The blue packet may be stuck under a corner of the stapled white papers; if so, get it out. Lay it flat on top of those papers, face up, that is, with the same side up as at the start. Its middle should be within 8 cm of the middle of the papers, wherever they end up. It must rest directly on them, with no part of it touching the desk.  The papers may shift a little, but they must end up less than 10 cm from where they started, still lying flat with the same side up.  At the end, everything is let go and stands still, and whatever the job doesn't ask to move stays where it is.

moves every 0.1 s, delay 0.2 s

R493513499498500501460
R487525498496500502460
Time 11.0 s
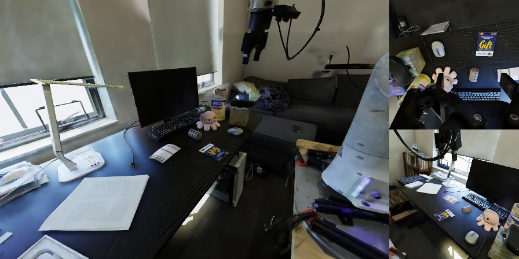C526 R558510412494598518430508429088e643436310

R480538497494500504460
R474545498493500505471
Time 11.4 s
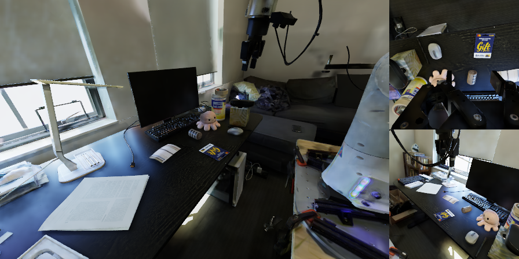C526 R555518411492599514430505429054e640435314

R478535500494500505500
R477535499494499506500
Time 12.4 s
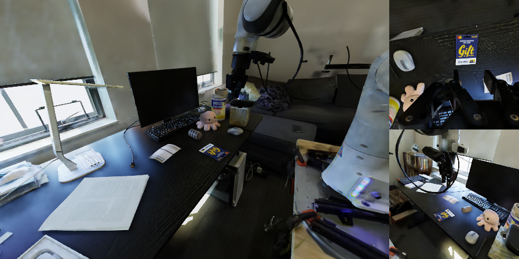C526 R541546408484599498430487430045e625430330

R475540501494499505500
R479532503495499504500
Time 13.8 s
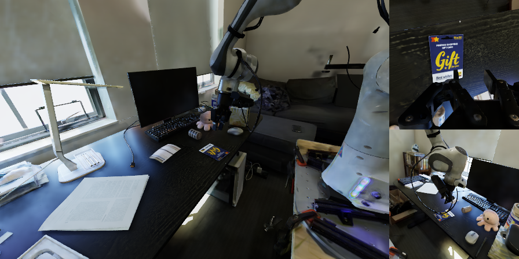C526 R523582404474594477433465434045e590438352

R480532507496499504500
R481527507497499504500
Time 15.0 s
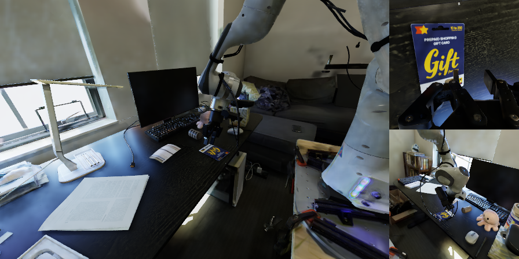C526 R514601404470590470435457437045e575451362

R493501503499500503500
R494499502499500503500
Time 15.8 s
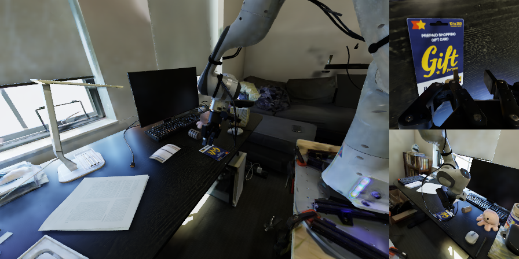C526 R512601405468589468437455437045e574452364

hold
hold
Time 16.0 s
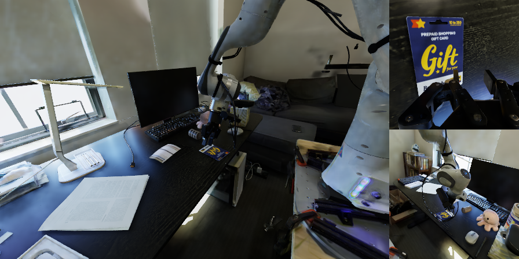C526 R512601404468589468437454437045e574452364

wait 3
R499513501
R498525501
R498528502
R499528503
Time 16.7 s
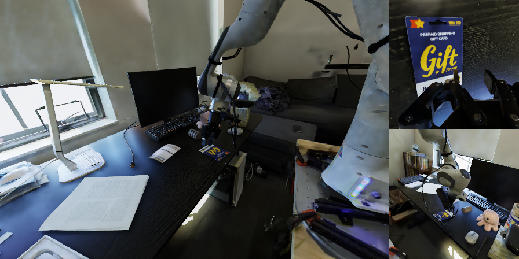C526 R511603404467589468437454438045e573453365

R500523504
R501518504
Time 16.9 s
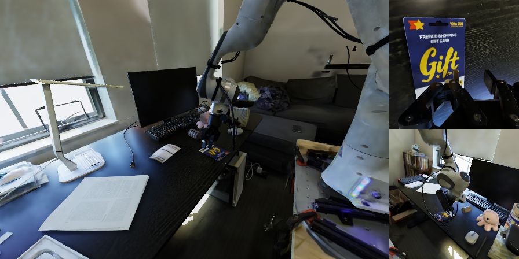C526 R511607403467588466437453438045e571455366

R506511501
R511507498
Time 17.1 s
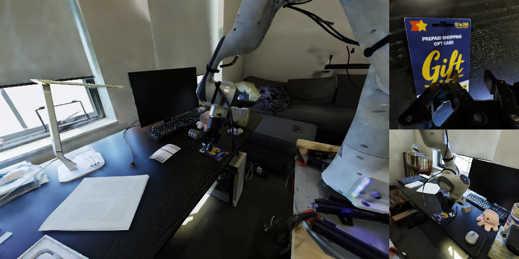C526 R511610403468588466437453438045e570457367

R520507492
R528507487502500498500
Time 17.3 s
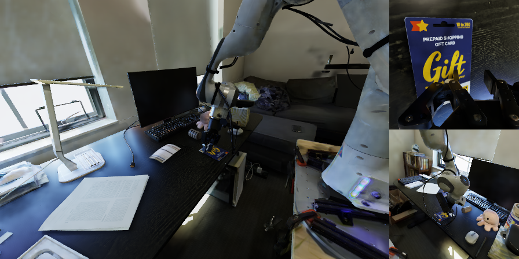C526 R511610403467588466437452438045e570457368

R537507482502500497500
R543507477502500497500
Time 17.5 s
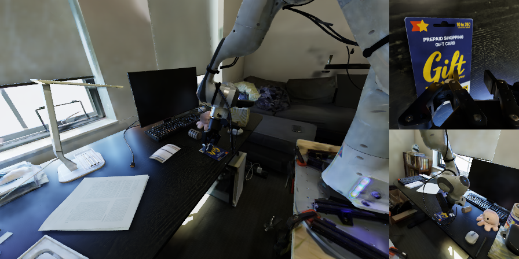C526 R512610403465588466438452438045e571457368

R546507475502500496500
R548507473502500496500
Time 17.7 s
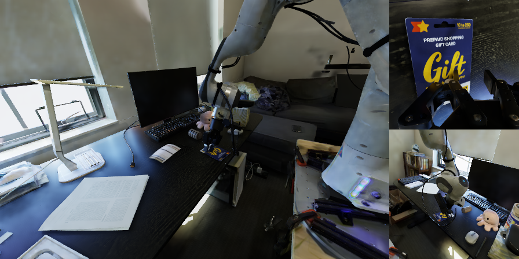C526 R515610401465587467438451438045e572456368

R546507474502499496500
R543507476502499496500
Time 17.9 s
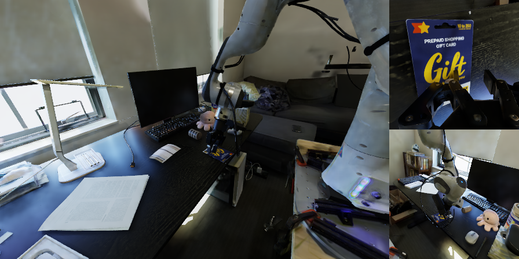C526 R519610399464587467438451439044e574454367

R539507479502499496500
R532507483502500496500
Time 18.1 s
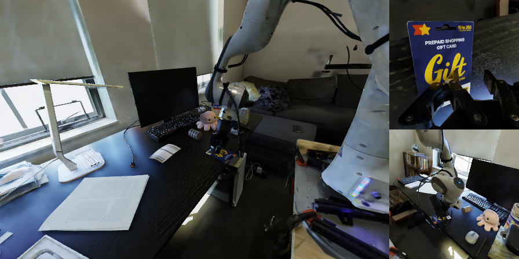C526 R523610396464587467438451439044e575453367

R529507485502500496500
R527507486502499496500
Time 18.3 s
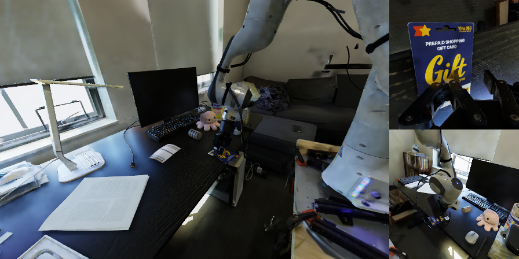C526 R525610395464587467438451439044e576452366

R527507487502499496500
R527507487502499496500
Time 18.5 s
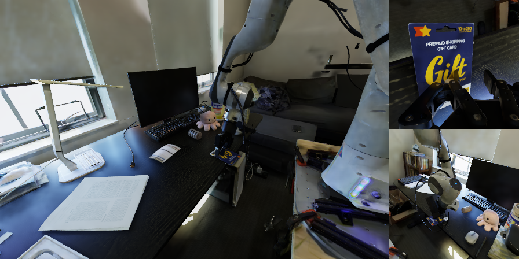C526 R527610394464587467438451439044e577451366

R527507487502499496500
R527507487502500496500
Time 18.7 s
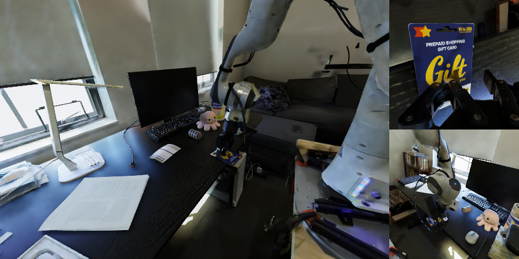C526 R528610393464587467438451439044e577451366

R525507489502500496500
R523507490502499495500
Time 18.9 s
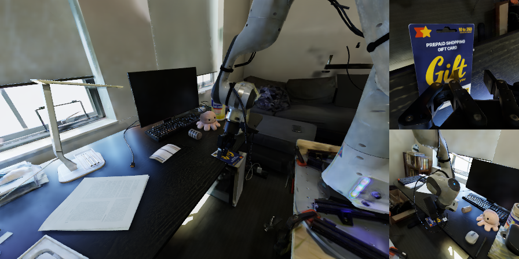C526 R529610392464587467438451439044e578450365

R521507492502499495500
R519507493502499495500
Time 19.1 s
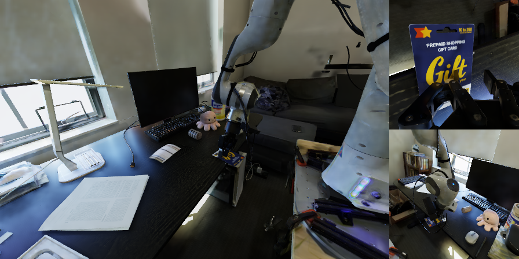C526 R530610391464587467438451439044e578450365

R519507493502499496500
R518507493502499496500
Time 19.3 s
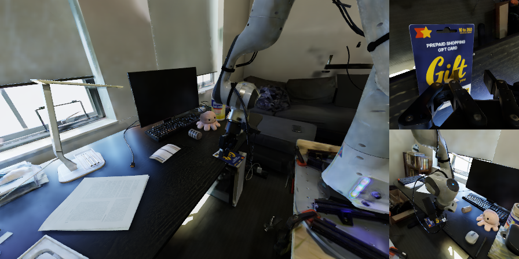C526 R530610391464587467438451438044e578450365

R518507493502499496500
R518507494502499496500
R518507494502499495500
R514498495502499495500
R509488497502499495500
R516479494496501502500
R522469492491503508500
R535468498486504514500
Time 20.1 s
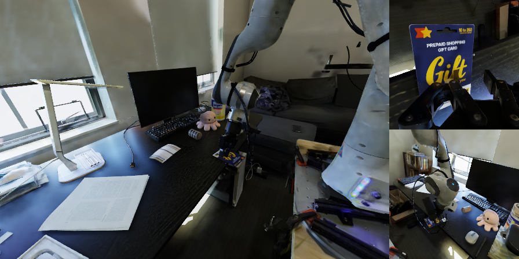C526 R531609391465587466438451438044e579449365

R546469506484505518500
R553476514484505520500
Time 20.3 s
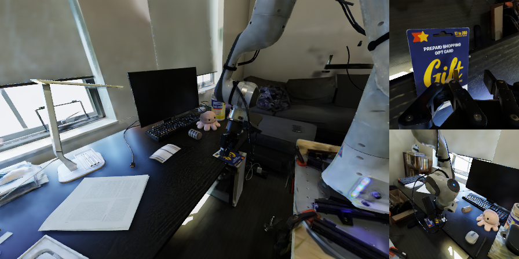C526 R533606390459583461440444443044e582448366

R554482515484504519500
R542490510488501514500
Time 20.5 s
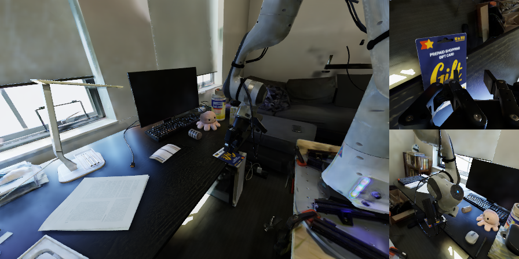C526 R539602393449574456445433451044e587448370

R539497509488500513500
R537501510487499513500
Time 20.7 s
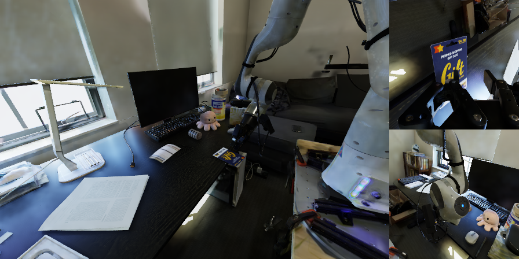C526 R547599396440565454451424457044e592448375

R530503508488498510500
R533507511487499512500
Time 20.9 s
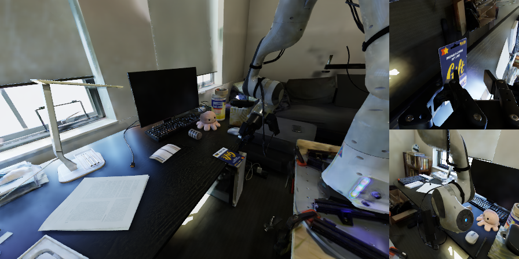C526 R551598397435558451456418462044e595451380

R535510512485499514500
R534515510483499517500
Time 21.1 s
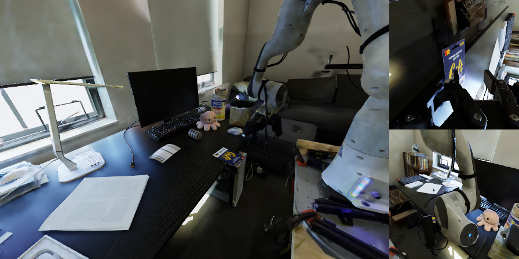C526 R555598399431551449461414467044e597455385

R533521509482499519500
R523531502481498520500
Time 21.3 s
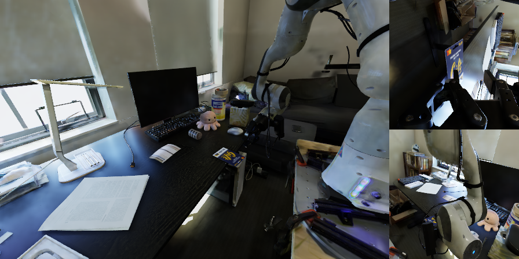C526 R559598401426540446469409474044e600461391

R512539495481497521500
R494540485482495519500
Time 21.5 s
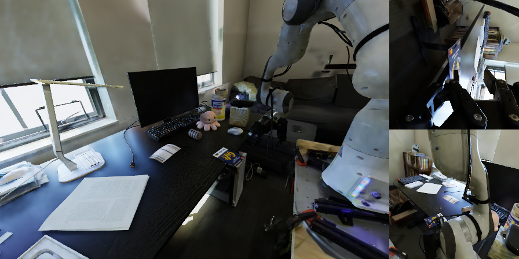C526 R564600403421528445479404482044e604470399

R483538478484494517500
R484528480489494512500
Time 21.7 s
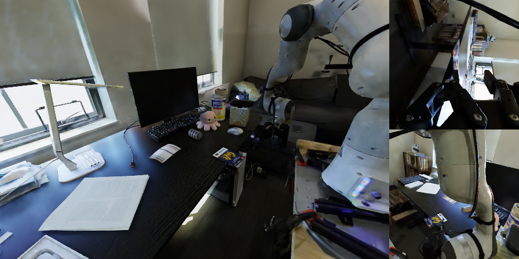C526 R564605403418515444489401490044e607481405

R483516481493494507500
R485506484496495503500
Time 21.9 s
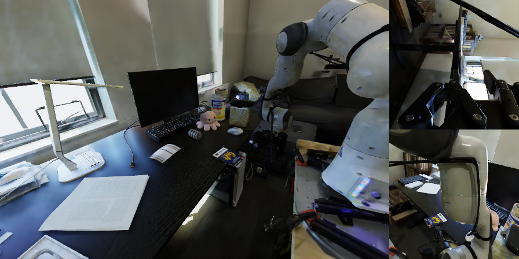C526 R560610399418504443497400497044e608491409

R486499487498496501500
R491496490498497499500
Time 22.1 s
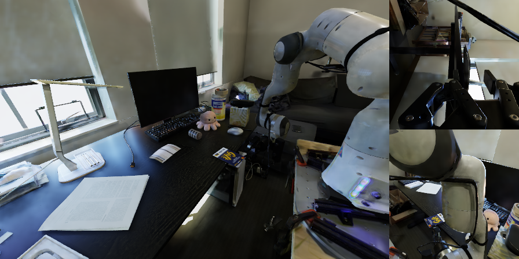C526 R557613397419500441501400499044e608496410

R493498490499497498500
R494499489499498497500
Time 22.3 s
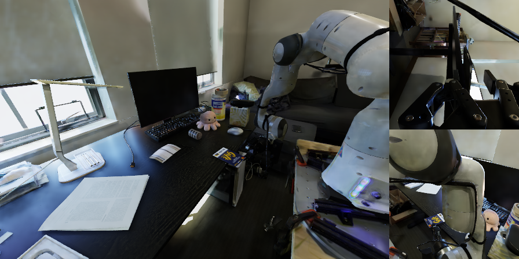C526 R555612396420499441502400499044e608497410

R493499488499498497500
R493500487499498497500
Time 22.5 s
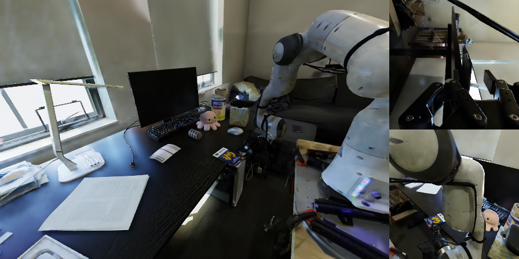C526 R554612395420498440503400499044e607497410

R493500486499498496500
R493501485499498496500
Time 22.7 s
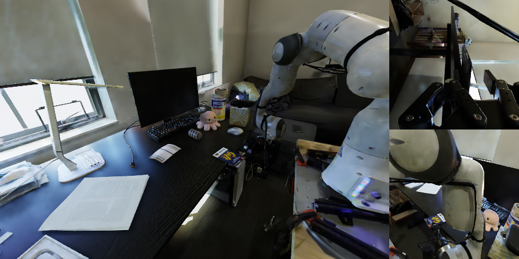C526 R552611395420497440504400500044e607497410

R493502485500498496500
R496502487500498495500
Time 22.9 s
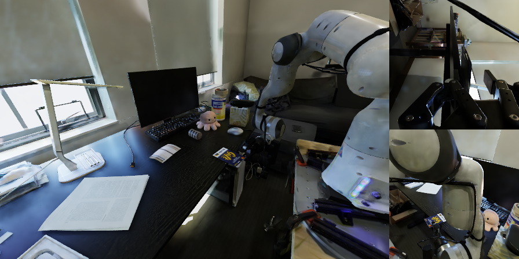C526 R551611394420497440504400500044e606497410

R498502489500498495500
R501502491500499495500
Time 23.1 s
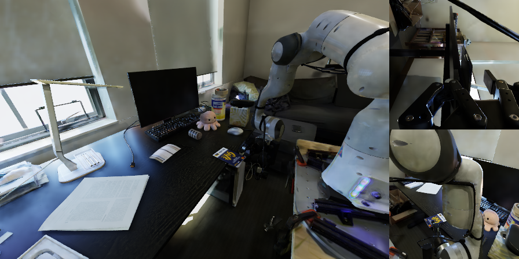C526 R550611393420497440504400500044e606497410

R502501492500499495500
R502501492500499495500
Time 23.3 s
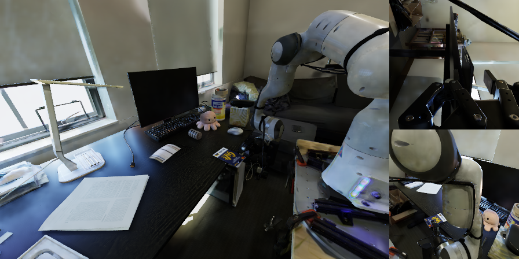C526 R550611393420497440504400500044e605497410

R502501492500498496500
R502499493500498496500
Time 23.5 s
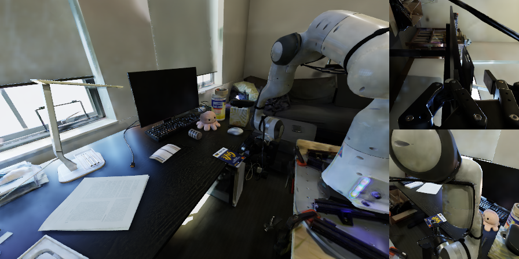C526 R550612393420497440503400500044e605497410

R501498495500498497500
R501497497
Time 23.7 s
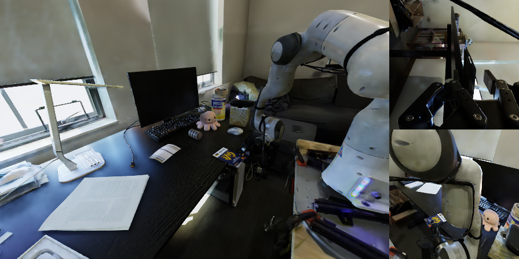C526 R550612392420498440502400500044e605496410

R502498499
R502499500
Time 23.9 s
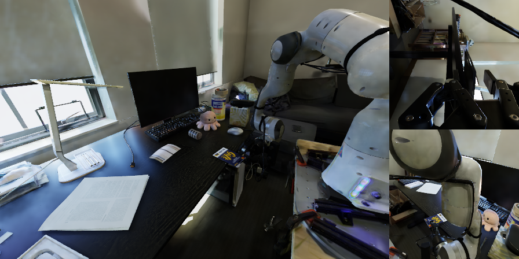C526 R550612391420499439501400500044e604495409

R502500500
R502501500
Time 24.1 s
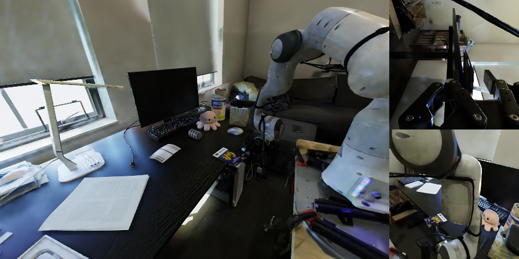C526 R550611391421500439500400500044e604494409

R501501500
R501501499
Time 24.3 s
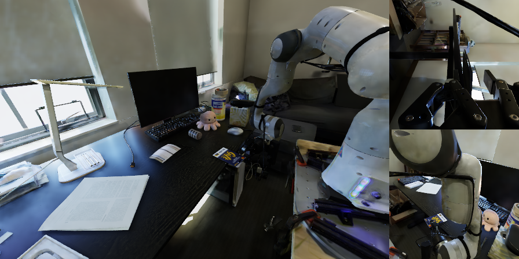C526 R550611391421500439500400500044e604494409

hold
hold
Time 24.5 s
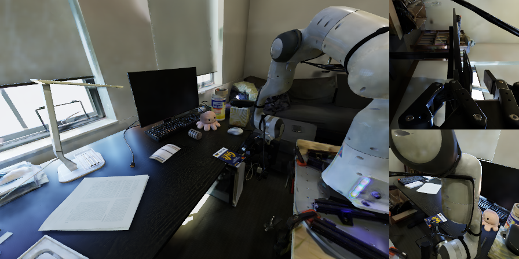C526 R550611391421500439499400500044e604494409

R501501499500500501460
R501501499500500501460
R501501499500500501460
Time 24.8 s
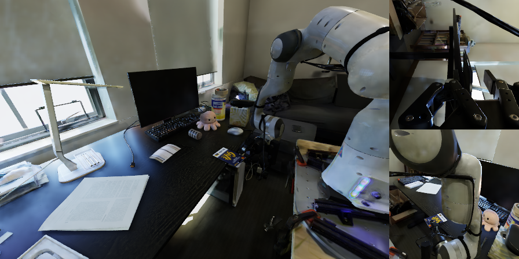C526 R550611391421500439499400500041e604494409

R500501500500500501469
R500501500500500501479
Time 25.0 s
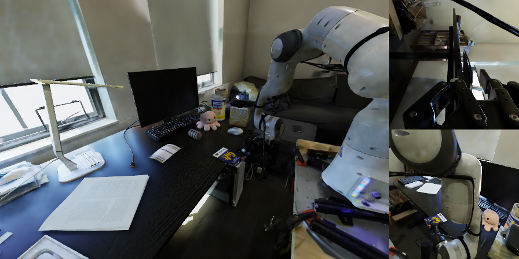C526 R550611391421500439499400500020e604494409

R500501500500500501490
hold
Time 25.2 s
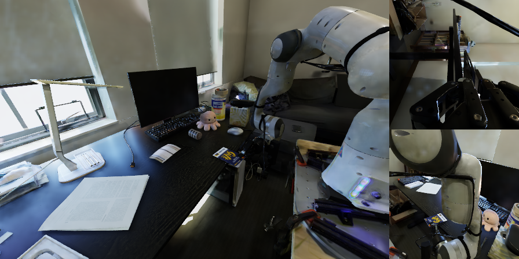C526 R550611391421500439499400500002e604494409

hold
hold
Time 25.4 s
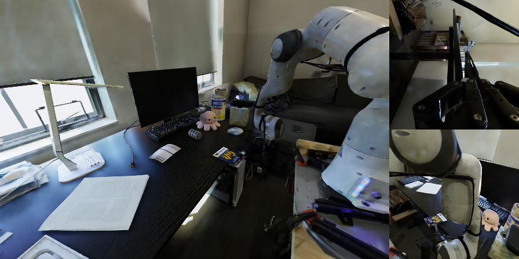C526 R550612391421500439500400500002e604494409

hold
hold
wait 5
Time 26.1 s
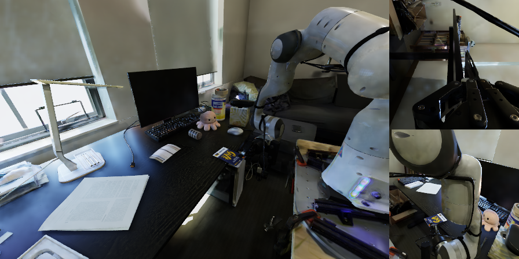C526 R550612391421500439500400500002e604495409

hold
R500489500502500497498
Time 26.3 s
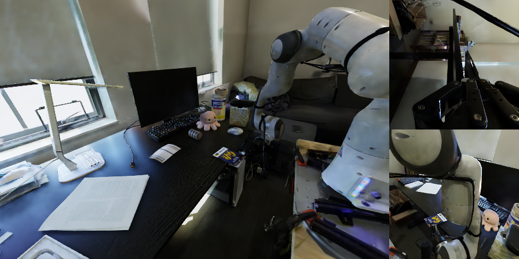C526 R550612391421500439500400500002e604495409

R500478500505500495498
R499460499509500491498
R498445498513500486498
R492434493517500481498
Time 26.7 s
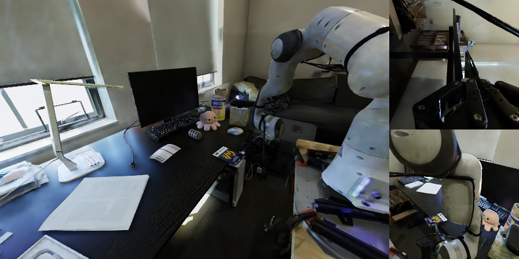C526 R550610391421501439500400499002e604493409

R485427489519501478498
R475425483520502476498
